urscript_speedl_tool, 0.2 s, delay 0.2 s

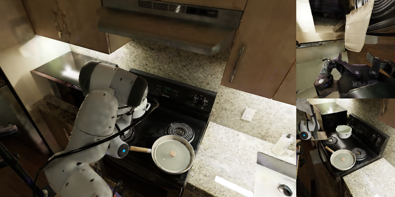R -343 918 666, -66 52 54, 38 85 -36, 88. Camera 1097, 0 65 76, 100 0 0

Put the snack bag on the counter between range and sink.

speedl(in_tool([-0.090, -0.017, 0.181, -0.11, 0.00, 0.13]), a=5)
rq_move(0)
